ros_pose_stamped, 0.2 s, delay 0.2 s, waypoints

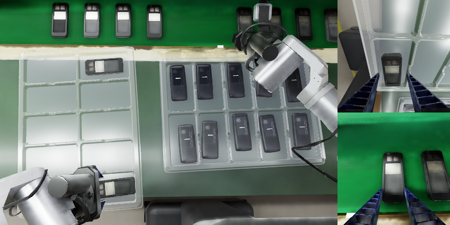R 550 -96 12, 67 1 -74, 0 -100 0, 47. L 95 326 47, 2 -15 -99, 99 11 0, 57. Camera 144 196 862, 18 -6 -98, -1 -100 6
right_pose: {position: {x: 0.5503, y: -0.0960, z: 0.0122}, orientation: {x: -0.932, y: -0.002, z: -0.361, w: 0.002}}
right_gripper: {position: 0.0465}
left_pose: {position: {x: 0.0949, y: 0.3256, z: 0.0475}, orientation: {x: 0.666, y: 0.742, z: -0.049, w: 0.057}}
left_gripper: {position: 0.0565}

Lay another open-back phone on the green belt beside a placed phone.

right_pose: {position: {x: 0.5512, y: -0.0965, z: 0.0124}, orientation: {x: -0.932, y: -0.002, z: -0.362, w: 0.002}}
right_gripper: {position: 0.0595}
left_pose: {position: {x: 0.0935, y: 0.3247, z: 0.0425}, orientation: {x: 0.669, y: 0.740, z: -0.050, w: 0.058}}
left_gripper: {position: 0.0561}
